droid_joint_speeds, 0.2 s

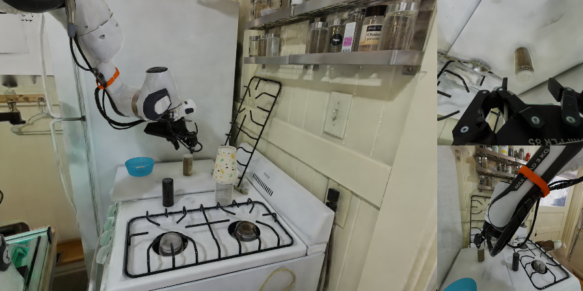R joints 15 14 14 -128 -5 167 -2, 561 329 158, 35 23 -91, -57 82 -1, 70. Camera 252 -535 496, 45 83 -33, 89 -46 5

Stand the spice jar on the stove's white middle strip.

[0.04, 0.00, -0.04, 0.00, 0.04, 0.01, -0.03, 0.20]
